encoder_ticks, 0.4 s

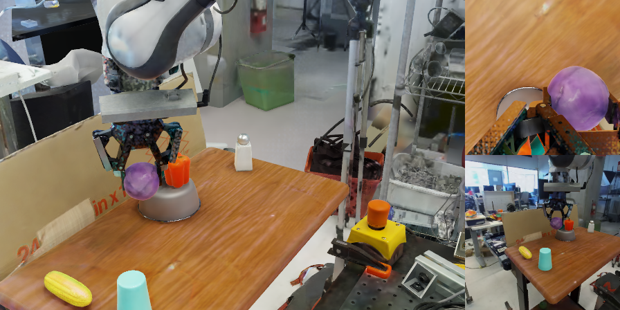R joints 0 28 6 -107 -4 135 46, 638 63 111, 0 1 -100, 62 78 1, 53. Camera 50 649 559, 51 -74 -44, -82 -57 0
2051,2372,2113,835,2008,3585,2570,53

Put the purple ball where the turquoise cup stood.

2100,2519,2108,949,1985,3617,2624,12
